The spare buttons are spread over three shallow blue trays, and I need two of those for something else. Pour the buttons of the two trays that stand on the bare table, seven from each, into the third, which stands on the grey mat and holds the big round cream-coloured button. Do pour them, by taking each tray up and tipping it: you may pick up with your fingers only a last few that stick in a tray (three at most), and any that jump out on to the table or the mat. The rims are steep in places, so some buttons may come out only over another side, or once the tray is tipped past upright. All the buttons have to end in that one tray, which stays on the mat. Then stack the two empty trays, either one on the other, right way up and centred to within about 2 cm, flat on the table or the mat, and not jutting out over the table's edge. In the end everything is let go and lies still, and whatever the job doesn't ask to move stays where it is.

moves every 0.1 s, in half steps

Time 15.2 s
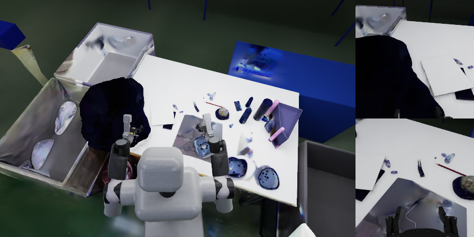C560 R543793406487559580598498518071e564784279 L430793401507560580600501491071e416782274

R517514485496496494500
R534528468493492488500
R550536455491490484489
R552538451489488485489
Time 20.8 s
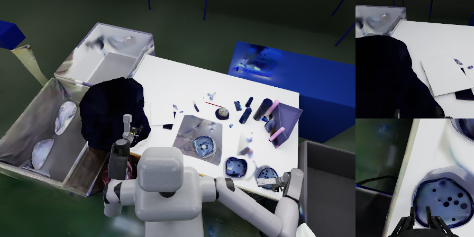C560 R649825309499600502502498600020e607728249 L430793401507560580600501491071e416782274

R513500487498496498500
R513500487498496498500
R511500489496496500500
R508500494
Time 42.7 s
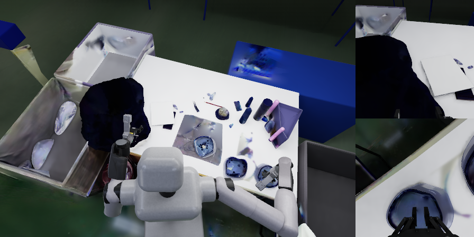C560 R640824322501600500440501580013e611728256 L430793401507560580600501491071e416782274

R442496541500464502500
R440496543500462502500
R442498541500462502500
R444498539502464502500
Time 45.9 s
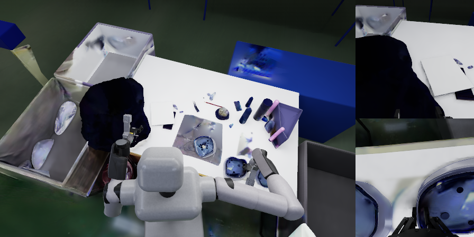C560 R617833337499600500408499539013e617723271 L430793401507560580600501491071e416782274

R502512502
R504510500
R504508500500500498494
R504506500500500498494
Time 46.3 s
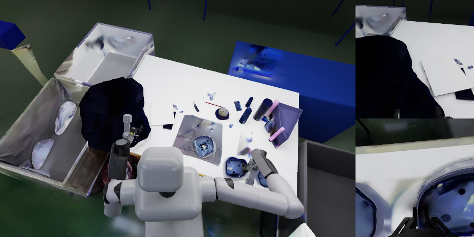C560 R617834337500600500408499539009e617723272 L430793401507560580600501491071e416782274

R502504500
R502504500
R502504500500500500494
R502504500500500500494
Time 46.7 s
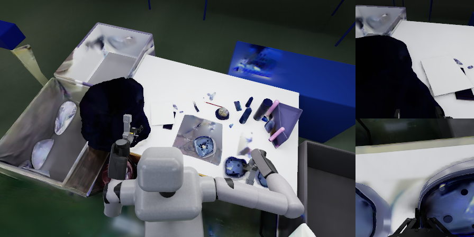C560 R617835337500600500408500538003e617723273 L430793401507560580600501491071e416782274

hold
hold
R500492500
R498482500
R484470505
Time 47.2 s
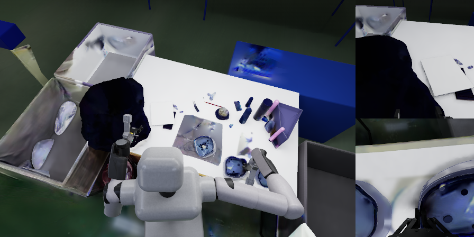C560 R617832337500600500408500538003e617723272 L430793401507560580600501491071e416782274

R472464507
R480476507
R494492502
hold
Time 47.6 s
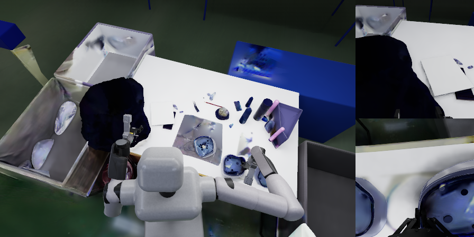C560 R614828338500600500408500538003e616724270 L430793401507560580600501491071e416782274

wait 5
R490500497500510500498
R482500493500520500498
R479500487500528500498
R481500481500536500498
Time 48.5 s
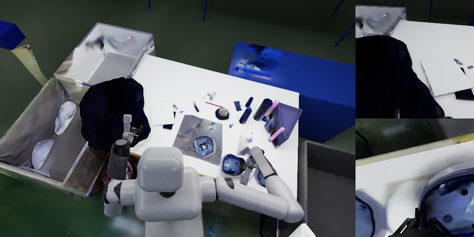C560 R610828336500600500415500553003e616724268 L430793401507560580600501491071e416782274

R483498477496538502498
R487496475492536504498e491518476
R489494481490536506498e493516484
R483492487493536510498
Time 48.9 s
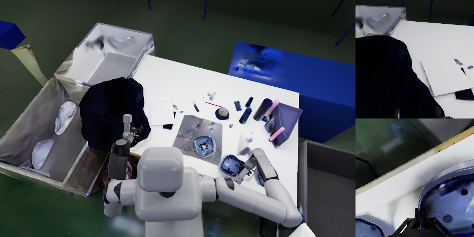C560 R607827331495600494432501574003e614726264 L430793401507560580600501491071e416782274

R487490487491536510498
R487492485491536512498
R487494487493536510498
R485494485493538510498e498490490
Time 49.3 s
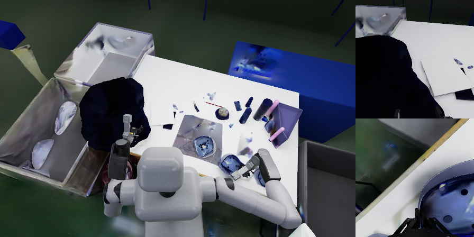C560 R603826328484598491454501589003e614727263 L430793401507560580600501491071e416782274

R477494487495538510498e497490486
R473496489494538508498
R450498497496536508498
R434498505498534506498
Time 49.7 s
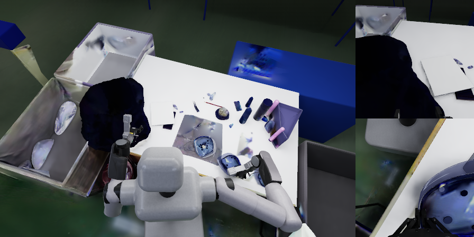C560 R595825327476597493480502598003e613726260 L430793401507560580600501491071e416782274

R448498509500522506498
R449496515500516506498
R439498521500520504498e505498512
R425496524500520506498e507496516
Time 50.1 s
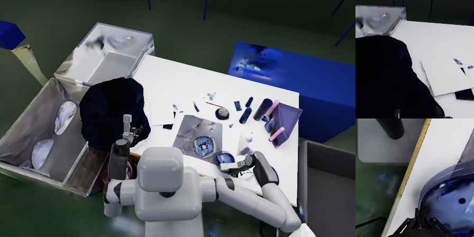C560 R583824330471596497495502600003e613727260 L430793401507560580600501491071e416782274

R455498512500512504498
R455500514500510502498
R441498525500516502498
R427496528500516504498
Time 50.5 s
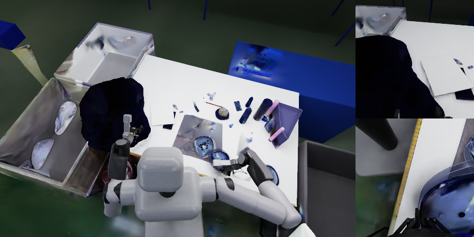C560 R572824333469595500507502600003e614727264 L430793401507560580600501491071e416782274

R453498520502508504498
R453498520502508504498
R443498529502516502498
R429496532502516504498
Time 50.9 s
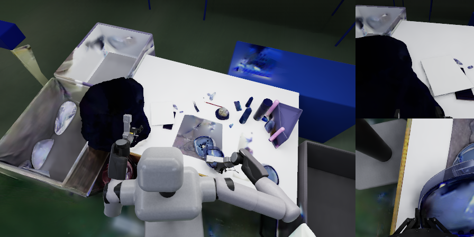C560 R561824338467594504517502599003e616728270 L430793401507560580600501491071e416782274

R453496522502508502498
R457496524500508502498e510492550
R446496533500514504498
R438496537502512502498
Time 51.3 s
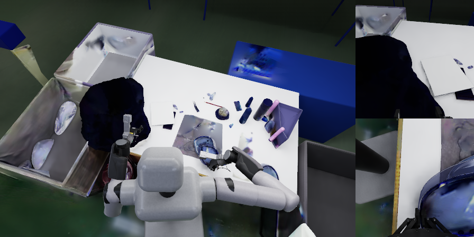C560 R550824342464593506526504596003e617728279 L430793401507560580600501491071e416782274

R459496528504506500498
R460492534506508500498
R446494541504514502498
R428490548504516506498
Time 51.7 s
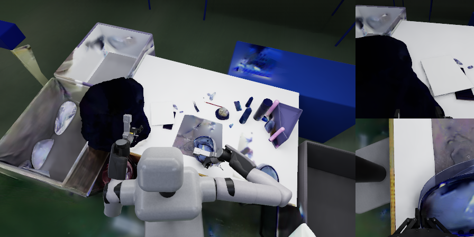C560 R541824347465593510534503594003e615737284 L430793401507560580600501491071e416782274

R448490539504510506498
R450490537504510506498
R448496541504516504498
R434494547504520506498
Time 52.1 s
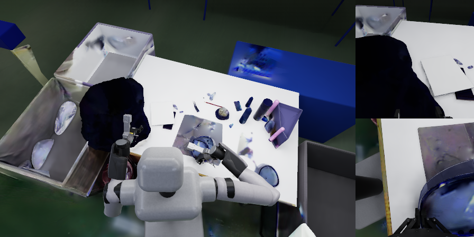C560 R530823354464592515543503590003e609751286 L430793401507560580600501491071e416782274

R456496534502514506498
R456492538506514510498
R454494546509522512498
R452494540507522512498
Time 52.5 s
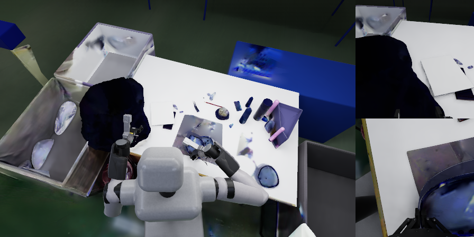C560 R521822362460589523554503584003e600762286 L430793401507560580600501491071e416782274

R464492536505524518498
R470488540507526524498e464534470
R482482531500524530498e476520467
R495478520494520532498
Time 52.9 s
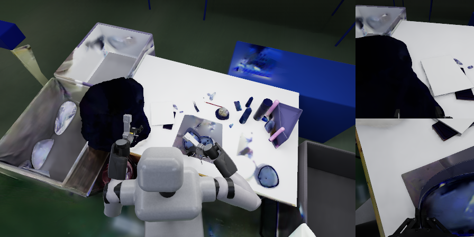C560 R515818368448579532565513575003e594769281 L430793401507560580600501491071e416782274

R509472522490518531498
R511472517486516531498
R517470521486516533498
R521470521484514533498
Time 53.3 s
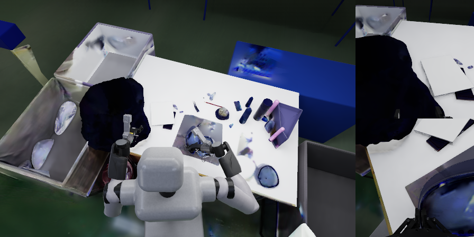C560 R516811371433568530567536565003e591770278 L430793401507560580600501491071e416782274

R525472523480512531498e511492513
R527470525477510529498e517490523
R535472528483512527498
R536470530485514529498
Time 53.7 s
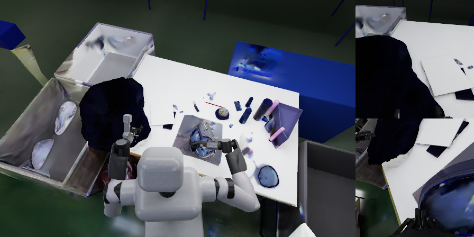C560 R521804375421555527560559554003e592770279 L430793401507560580600501491071e416782274

R533476522494518530498
R535478516504522532498
R534486500508520534498e499490448
R538492492510516532498e504486452
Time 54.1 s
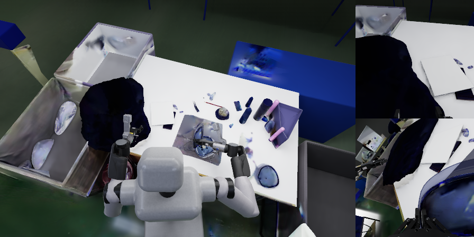C560 R527798378414533539550571549003e591770273 L430793401507560580600501491071e416782274

R545500482511508529498
R545498478514502533498
R547504478512502533498
R543504482512502531498
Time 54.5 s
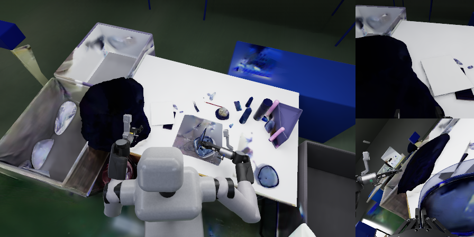C560 R535796374410507543533575557003e591769269 L430793401507560580600501491071e416782274

R527506489507502520498
R522506493505502516498
R522500493509500518498
R522506495507500516498e513494517
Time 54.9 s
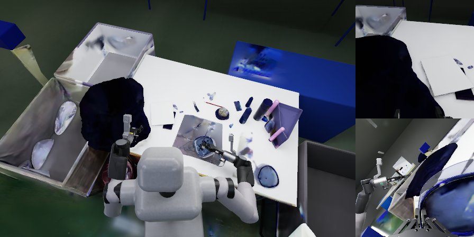C560 R540796372410493543524576561003e589770270 L430793401507560580600501491071e416782274

R516504497505500514498e519490517
R512506495502498506498
R510504498502500508498
R512502497504500510498
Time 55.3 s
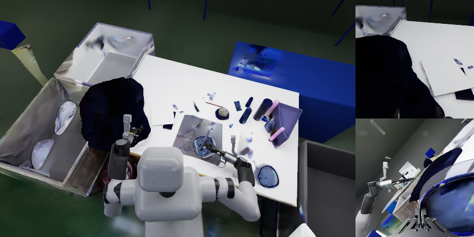C560 R543797370411485543518575563003e592769272 L430793401507560580600501491071e416782274

R512504495505500512498e513494519
R512502497504502510498e539472528
R506508498
R502510498
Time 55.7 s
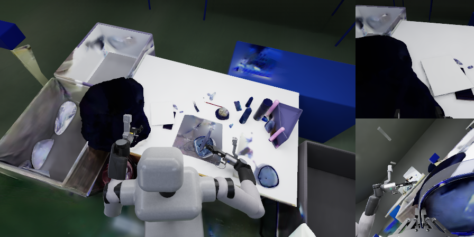C560 R544797370412479543514574565003e596766275 L430793401507560580600501491071e416782274

hold
hold
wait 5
R496490502494498494498
R494480504487498487498
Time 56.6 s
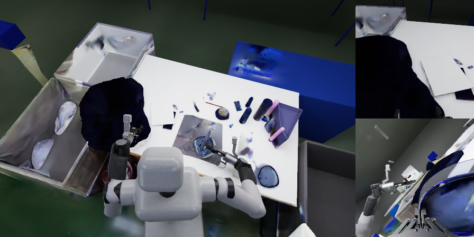C560 R544796371412484544517576563003e598764275 L430793401507560580600501491071e416782274

R492476504479498479498
R490482504473498475498
R490486501473496473498
R494490498473498473498e542438494
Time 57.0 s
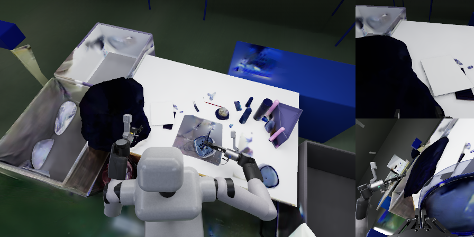C560 R543793373411508545531583547003e605753271 L430793401507560580600501491071e416782274

R506494494473500473498
R515500487471500473498
R531504480471500473498
R543506476473502473498
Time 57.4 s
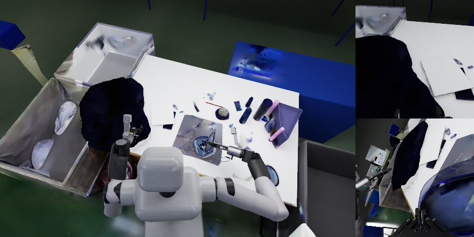C560 R548793372415533542547583529003e611742270 L430793401507560580600501491071e416782274

R557512469475504473498
R562514465475504475498
R547510474481504483498
R545510476485504485498
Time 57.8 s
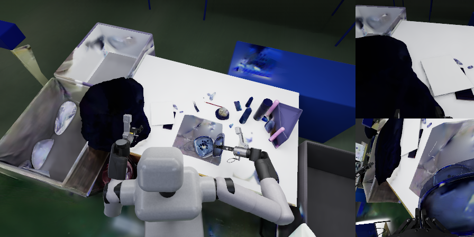C560 R559796367423552538560578515003e612736266 L430793401507560580600501491071e416782274

R557516469483504483498
R561518469481506481498
R563518469481508481498
R563518469483506481498e507464490
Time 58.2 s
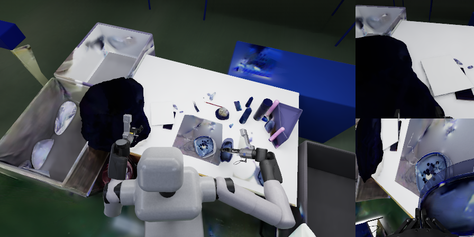C560 R571799361432566533571571503003e612734262 L430793401507560580600501491071e416782274

R563520471483506481498e510456496
R564526467481506481498
R564528465481508481498
R564526467483508481498
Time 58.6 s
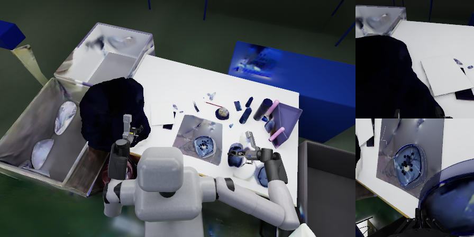C560 R584804355444578527580560492003e613728261 L430793401507560580600501491071e416782274

R563526469485508481498e504472496
R567528469485508481498e506470500
R566532465483508479498
R541520476489506487498
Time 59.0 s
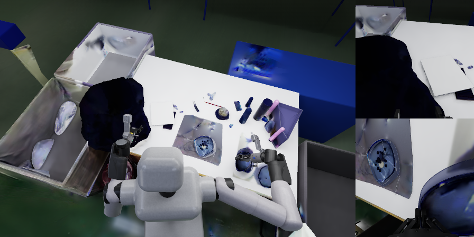C560 R596809350456587522586547482003e613725261 L430793401507560580600501491071e416782274

R537516480491504488498
R553524471487506485498
R566530467485510481498
R543520478489506489498
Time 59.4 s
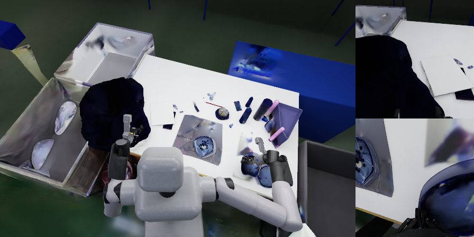C560 R606813345467593517589537475003e613724261 L430793401507560580600501491071e416782274

R541520478489506489498
R553526473487508483498
R562532467485508479498
R537520478491504488498
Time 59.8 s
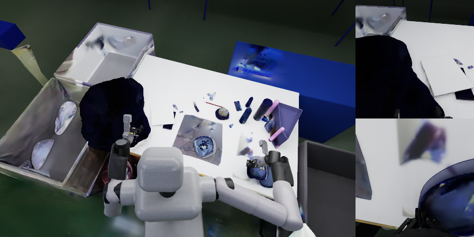C560 R616818341478597511592524468003e614724262 L430793401507560580600501491071e416782274

R537522480491506488498
R553530473489508481498
R557534471487510479498
R529520483491506488498
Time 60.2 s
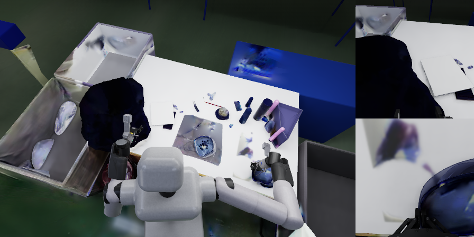C560 R625823336490599505592511461003e614723263 L430793401507560580600501491071e416782274

R523518485494504490498
R529520487494504490498
R529522485494504490498
R525518487496504490498
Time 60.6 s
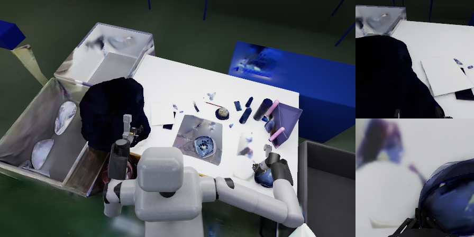C560 R631827334497600502591503458003e615723265 L430793401507560580600501491071e416782274

R517514489496502492498
R512510493
R506510498
R504512498
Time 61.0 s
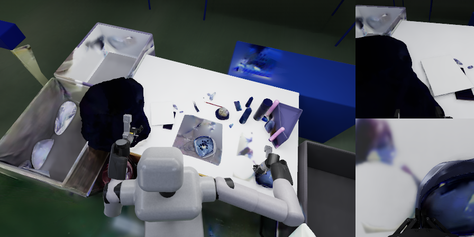C560 R633830333500600500591500458003e615723266 L430793401507560580600501491071e416782274

R502514498
R502512498
R502510498
R502510500
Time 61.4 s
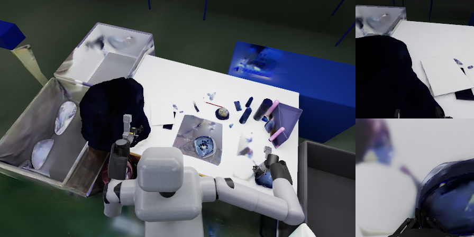C560 R633832333500600500591500458003e616723267 L430793401507560580600501491071e416782274

R500506500
hold
hold
hold
R500500498500502500514
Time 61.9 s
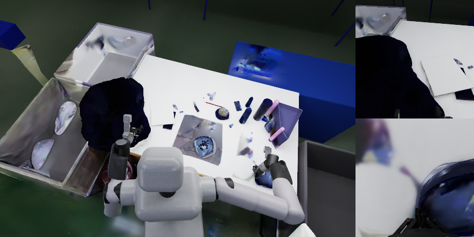C560 R633832333500600500591500458003e616723267 L430793401507560580600501491071e416782274

R500500496500502500505
R500494496
R500488498
R500474498500500500507
